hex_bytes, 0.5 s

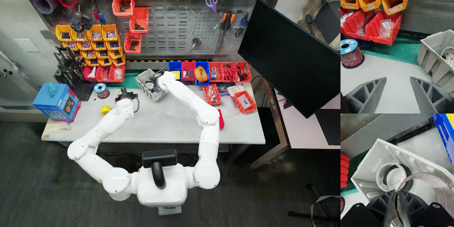R -128 1025 840, -34 73 59, 87 48 -10, 5. L -319 1006 734, -19 58 79, 97 0 24, 34. Camera 1189, -2 87 50, 100 2 0

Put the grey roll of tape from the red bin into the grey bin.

71287BB1F7DD807839FFF800800800800800800909
